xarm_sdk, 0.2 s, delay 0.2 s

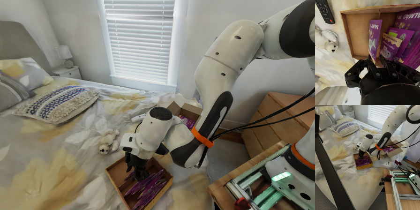R 291 599 85, 6 34 -94, -94 -30 -17, 40. Camera 26 615 624, 74 -36 -56, -42 -91 4
arm.set_servo_cartesian([291.1, 599.2, 84.6, -169.7, 17.7, -69.1])
arm.set_gripper_position(382)

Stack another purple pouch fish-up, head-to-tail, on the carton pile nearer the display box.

arm.set_servo_cartesian([311.7, 609.7, 80.5, -169.6, 17.5, -69.2])
arm.set_gripper_position(3)
